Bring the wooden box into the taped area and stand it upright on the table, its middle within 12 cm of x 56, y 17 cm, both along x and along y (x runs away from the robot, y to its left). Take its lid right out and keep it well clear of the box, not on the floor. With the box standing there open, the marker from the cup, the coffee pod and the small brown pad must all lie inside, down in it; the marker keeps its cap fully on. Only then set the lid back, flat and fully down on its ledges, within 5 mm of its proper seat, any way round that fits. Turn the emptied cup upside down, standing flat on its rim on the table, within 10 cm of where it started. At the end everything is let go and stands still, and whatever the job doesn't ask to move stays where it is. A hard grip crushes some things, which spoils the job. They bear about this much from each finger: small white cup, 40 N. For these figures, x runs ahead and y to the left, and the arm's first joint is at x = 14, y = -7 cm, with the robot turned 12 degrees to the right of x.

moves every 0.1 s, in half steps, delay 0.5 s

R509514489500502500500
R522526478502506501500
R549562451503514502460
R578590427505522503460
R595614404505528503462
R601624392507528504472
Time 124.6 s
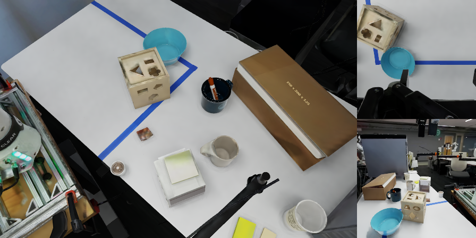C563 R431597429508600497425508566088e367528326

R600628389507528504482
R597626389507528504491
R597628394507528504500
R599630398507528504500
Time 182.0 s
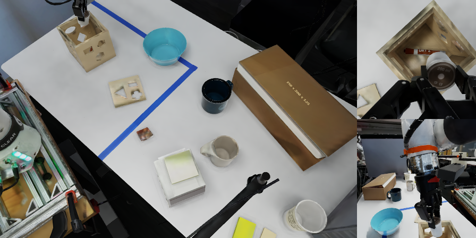C563 R416663437474597504504496600041e387532347

R502490489
R501494491
R502496494
R501500496
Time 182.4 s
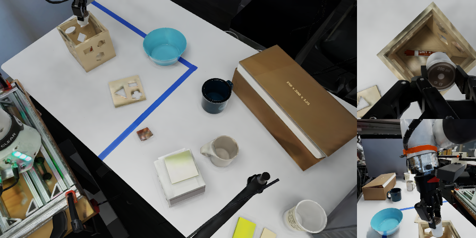C563 R415662437473596503505498600041e387532347

R501502496
R501504496
R499504497
R499504497
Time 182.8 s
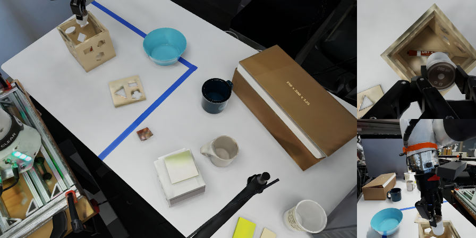C563 R415661436473596501505500600041e387531347

R499504497
hold
hold
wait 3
R494530501
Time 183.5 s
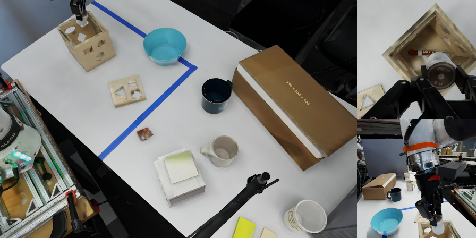C563 R415661436474596501505500600041e386531347

R487558501
R483576503
R476594508
R475602512
R479590513
R479588513
R481586514
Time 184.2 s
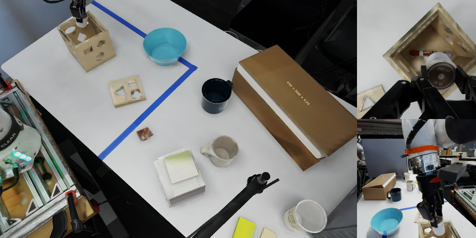C563 R414664435474597501505500600041e387532347

R481584514
R479582513
R485560512
R488554511
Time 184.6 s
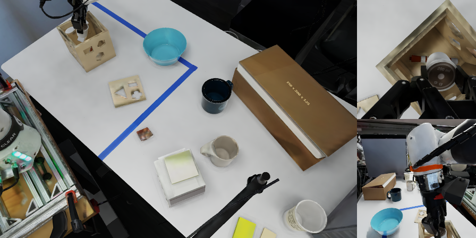C563 R411676434474597501504500600041e392534353

R492548512
R495540511
R496540509
R496538509
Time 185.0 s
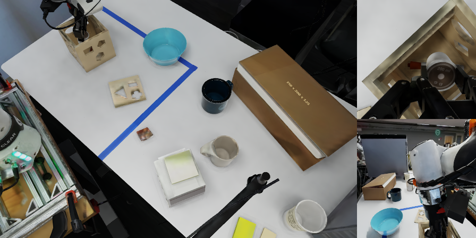C563 R408687435474597501504500600041e396538358

R499534509
R499534509
R499534509
R501532510
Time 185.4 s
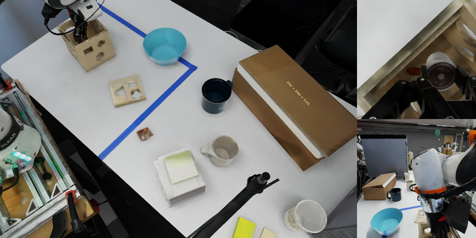C563 R406692435474596501504500600041e399540361

R501532510
R502532508
R502526508
R503522509
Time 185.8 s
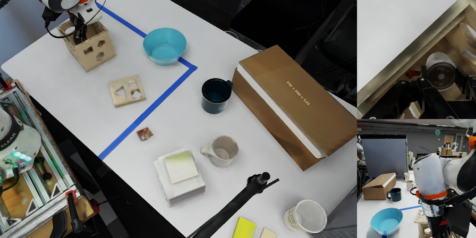C563 R405695435473596501504500600041e400542363

R504520508498504499514
R504518508498504499509
R504518508498502499509
R504518508
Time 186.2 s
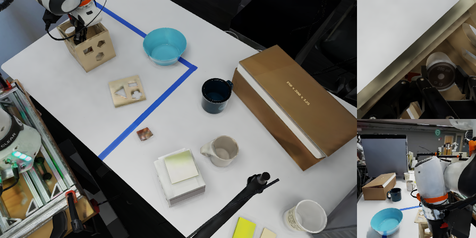C563 R405697435474596501504500600041e401543364

R503516509
R504512508
R503506507
R502500504
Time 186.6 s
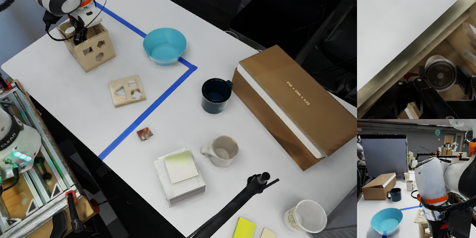C563 R404698435474597501504500600049e401544365

R501496503
R502496501
R500496500
hold
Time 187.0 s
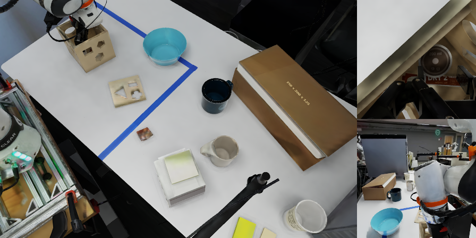C563 R405700436474597501505501600050e402545367

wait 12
R502486497
R505474496
R509456497
R512442493
R518416488
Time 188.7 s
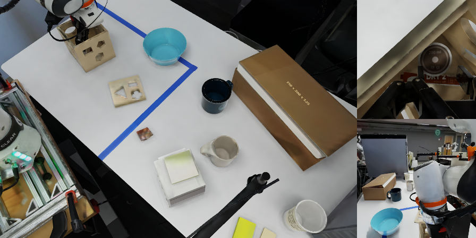C563 R405700436474597501505500600050e402545367

R523394487
R526372486
R528356487
R532362478
R535372466502496504500
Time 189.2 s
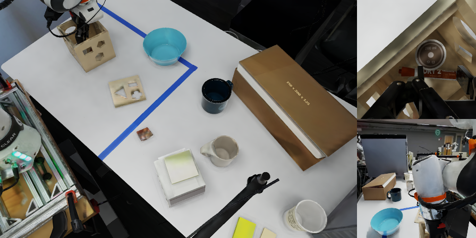C563 R407695438476597502505499600050e400542364

R551412423502488501500
R565448387503482499500
R580480351502478497511
R585500328501476496511
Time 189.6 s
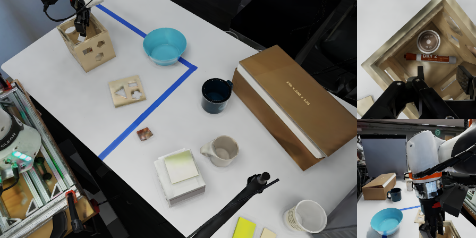C563 R413678437477597501506500600050e393536355

R586506320500472493509
R587506318501470491500
R590504322502470489500
R590504325503470488500
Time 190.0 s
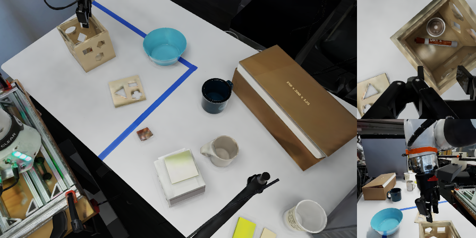C563 R422664428479598501502500600052e385531344

R590512332504470486500
R588522335504470486500
R583544346503472488500
R580562354505472489500
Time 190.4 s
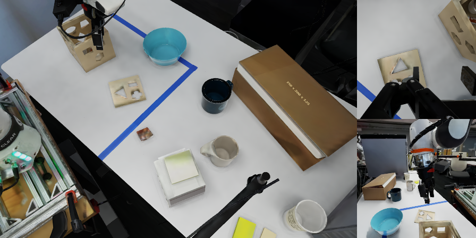C563 R437664403483599498491500600062e381529336

R574590367504472491500
R570616376504474491500
R564636389503476492500
R559648400502476494500
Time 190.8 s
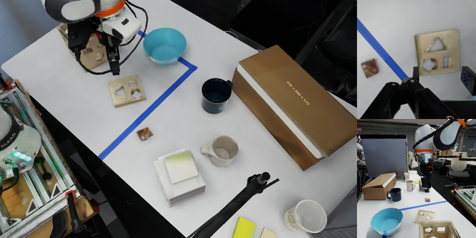C563 R452666378490599498479500598062e379528330

R551636416499480497500
R546622430501482498500
R539590452501488498500
R537566467501490498500
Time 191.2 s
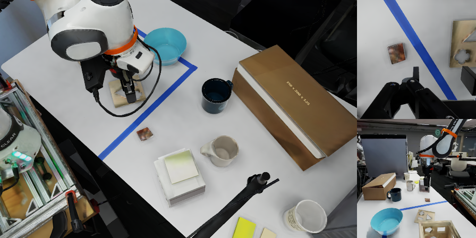C563 R463675358497600500469499595062e386529330

R525542483502492501500
R519526493
R514518500
R512514501
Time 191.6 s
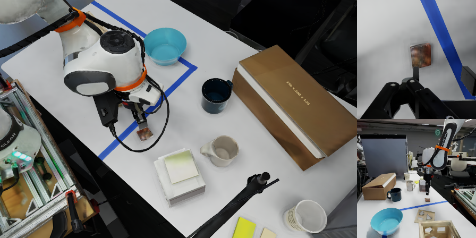C563 R468692346500600499461500592062e403534333

R508514498
R507512497
R505510496
R504506498
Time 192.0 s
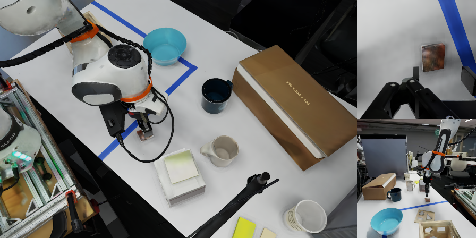C563 R471698343500600499459501591062e411537334

hold
hold
hold
hold
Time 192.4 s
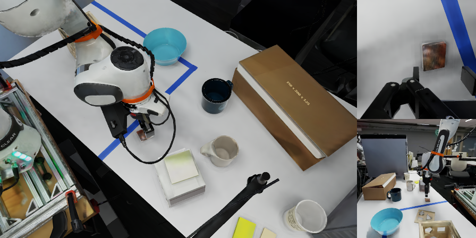C563 R472699343499600500457500591062e412538334

hold
hold
hold
hold
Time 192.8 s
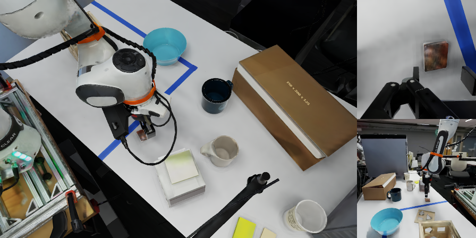C563 R473699343499600500457499590062e413539334

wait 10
R496500499
R496500499
R496506499
R496512499500498500500
R497516501
R500520500
R500526500501496498500
R502530501500494500500
R502534501
R503536499
R507534500
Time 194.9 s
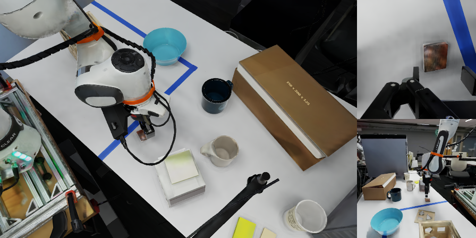C563 R472700343499600500457500590062e413539334

R507534500
R510536499
R512534501
R513536502
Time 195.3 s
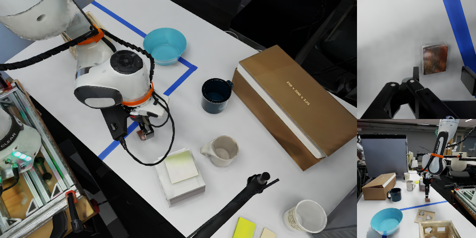C563 R471701343500600500456500590062e415539335

R513536502
R515534503
R516532501
R516532501
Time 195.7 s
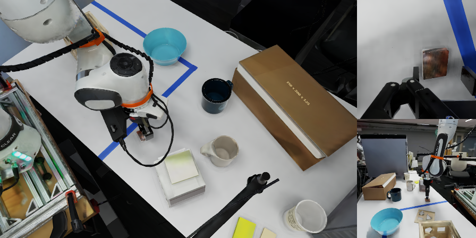C563 R470704343500600500456500590062e417541335

R516530501
R515528503
R513526502
R513522502
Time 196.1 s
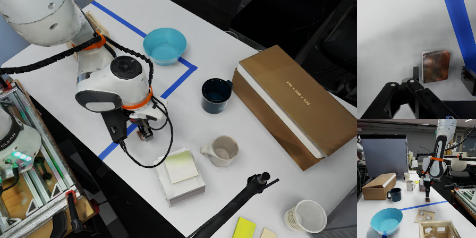C563 R470706343500600500456500590062e419542336

R513520502
R513518502
R515518503
R513516502
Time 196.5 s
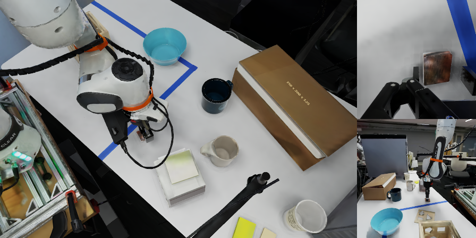C563 R470708342499600500456500590062e421543336

R509514501
R504508501
R502502501500500500460
R500498500501500498460
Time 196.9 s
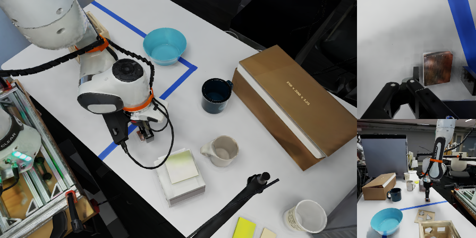C563 R471709343500600500455500589062e422544336

R497496501501500498460
R497496501500500500460
R494496498500500500460
R494496498500500500462
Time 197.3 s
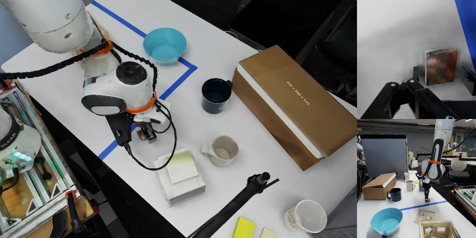C563 R472711343499600500455500589060e424546336

R494496498500500500462
R494496498500500500462
R494496498
R494496498
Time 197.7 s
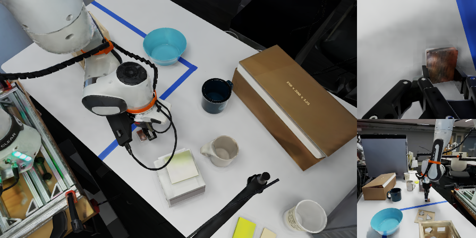C563 R473711343500600501455499589038e424546336

R494496498
R496496499
R498496499
hold
R503496499
R504496501
hold
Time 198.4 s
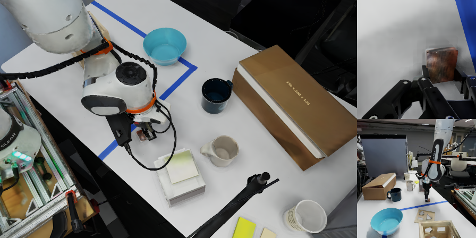C563 R472711343500600501455499589038e424546336

hold
hold
hold
R499484502
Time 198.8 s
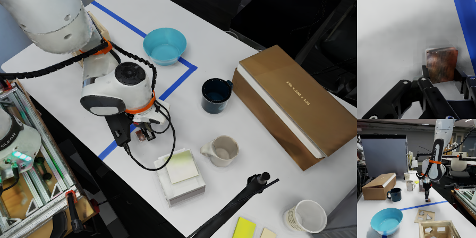C563 R472711343500600501455499589038e424546336

R499466502
R497422501
R496384499
R484358509496488502490
R473346518496476502490
R450356546492452504490
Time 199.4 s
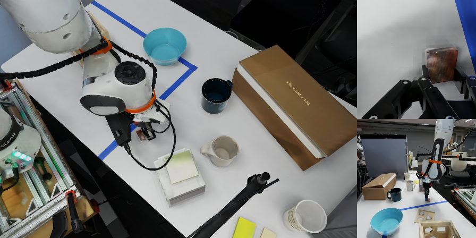C563 R472710343501600501455500589038e422545335

R432370566489432505490
R421386579489414505490
R418394587489404505490
R416404593488398504490
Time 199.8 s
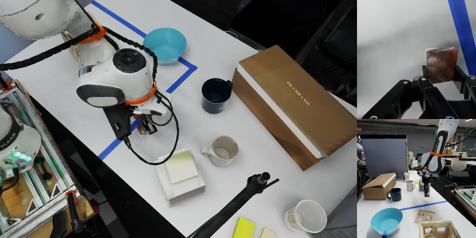C563 R474697344500600501452499588038e411538333

R418410594486396503490
R415424599486396500490
R413438606487396498490
R410456613486396496490
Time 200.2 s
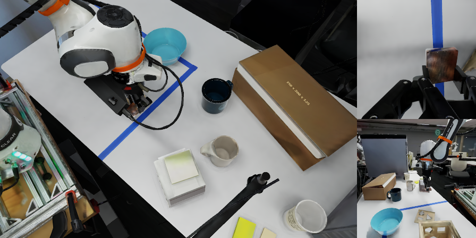C563 R466678354498600498426500567038e390529330

R407470618486394496490
R404482626486394493490
R405490632487396491490
R405496636487396491490
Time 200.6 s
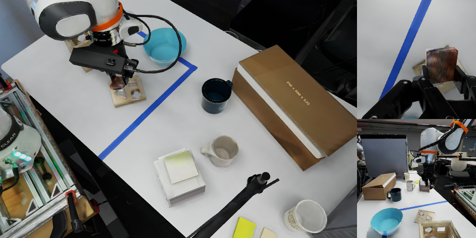C563 R453666370499600492402501520038e374528327

R409496644488396489490
R413498653489396491490
R413502663489396491490
R417508661490402493490
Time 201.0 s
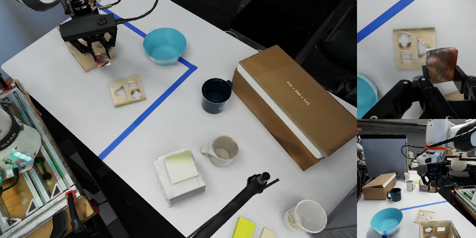C563 R438661389507599488406503467038e368528325

R420512656492408494490
R435514637492422497490
R446514620494434498490
R463512595496452499490
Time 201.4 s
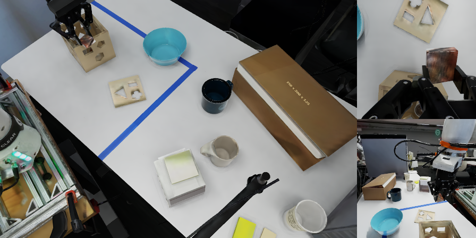C563 R422660407519598489436504424038e367528327

R475512577498466499490
R487510556500480500490
R493508543502488501490
R496506536502492501490
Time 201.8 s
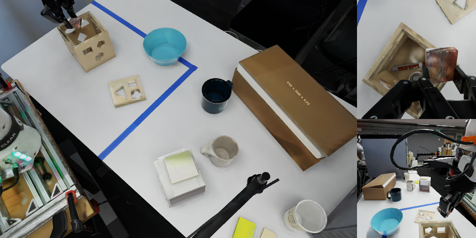C563 R410660425526596494476501403038e370528334

R498506532
R497506529
R497506529
R498506525
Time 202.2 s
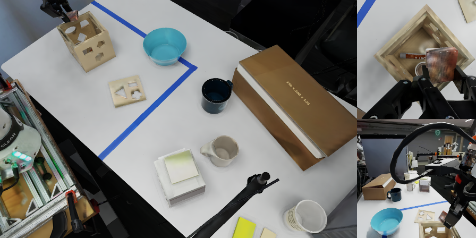C563 R406660432527596497492499400038e373529339

R499506519
R501504510
R502502504
hold
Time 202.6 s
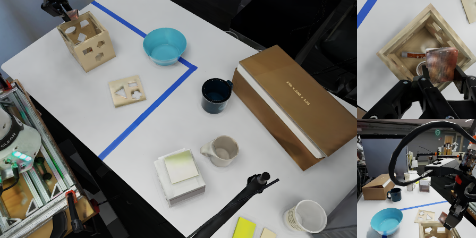C563 R406660433527596497494499400038e373529340

R502498497
R501496496
R501496496
R501498496
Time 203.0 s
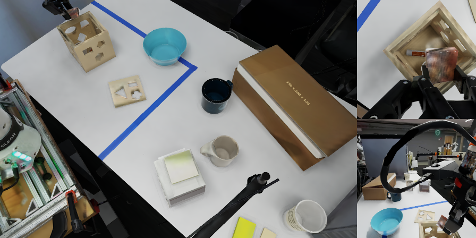C563 R405661436527596498496499400038e375529342

R501498496
R501498496
R501498496
R501498496
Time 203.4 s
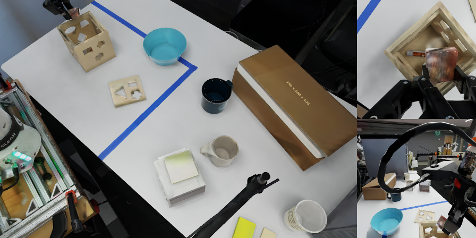C563 R406662437527596498495499400038e375529342

R501498496
R501498496
R501498496
R501498496
R501500496
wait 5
R507528500500502500490
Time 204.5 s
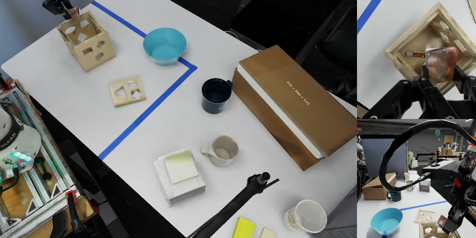C563 R406661436527596498495500400038e375529342

R516558498500506500490
R521576497500508500490
R523596498499506502490
R525606502499504504490
R523596506498502506490
R522596507498502506490
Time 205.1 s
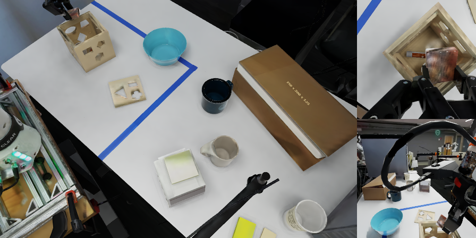C563 R406662436528596499495500400038e376529342

R524594511
R523590515
R524588518
R521580519
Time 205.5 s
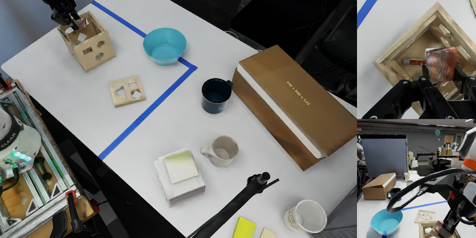C563 R410673434529596498493501400038e381531349

R520570520
R514552522
R512544522
R510540521
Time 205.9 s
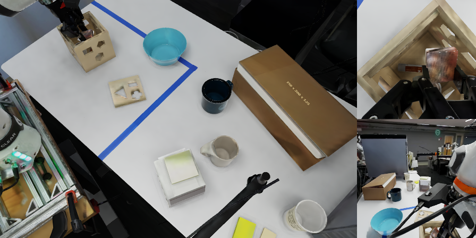C563 R413684432529596498493500400038e388535356

R508534520
R508534517
R508534517
R509532516
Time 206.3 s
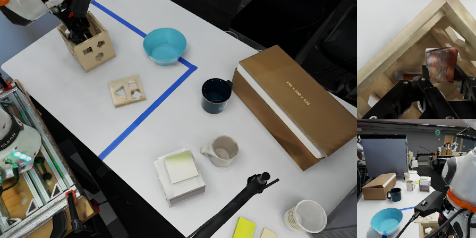C563 R415693432527596498493500400038e394539362

R509532516
R509534516
R508530513
R507526512
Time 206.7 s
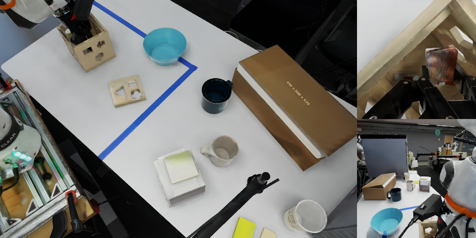C563 R416696433527596498493500400038e396541365

R507522512
R506518513500502500514
R504516512500502500509
R504514512500502500509
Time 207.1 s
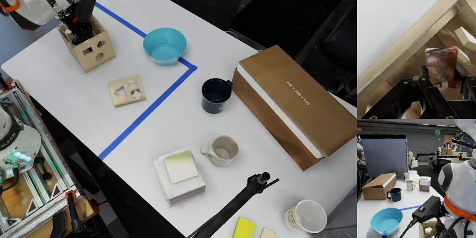C563 R416698433527596498493500400038e397543366

R503510509
R501506506
hold
hold
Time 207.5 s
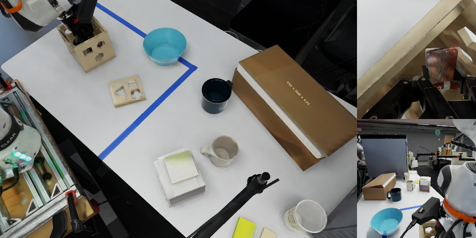C563 R417699433527596498492500400041e397544368

R501496498
R501496498
R501496498
R501496498
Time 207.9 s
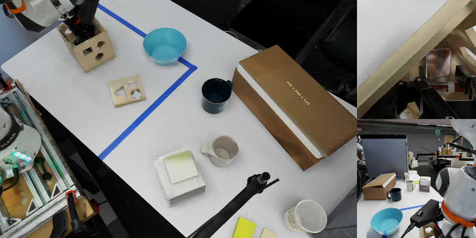C563 R417701435527596498492500400047e398545369

R501496498
R501496498
R501496498
R501496498
R501496498
R501496498
R501496498
R501496498
R501496498
hold
hold
hold
hold
R501500496
R501500496
R501500496
R501500496
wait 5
R494488501
R492474502
R486456503
R478442500
